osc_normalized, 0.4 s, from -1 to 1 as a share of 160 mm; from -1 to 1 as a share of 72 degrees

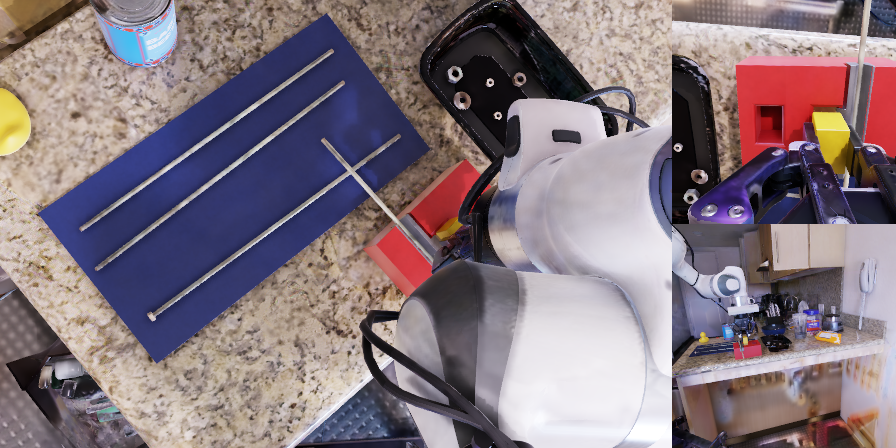R 507 -46 88, 3 -3 -100, -67 74 -4, 23. Camera 455 200 708, 10 -19 -98, -2 -98 19

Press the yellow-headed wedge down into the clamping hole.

[-0.001, -0.003, -0.044, 0.013, 0.013, -0.002, 1.00]
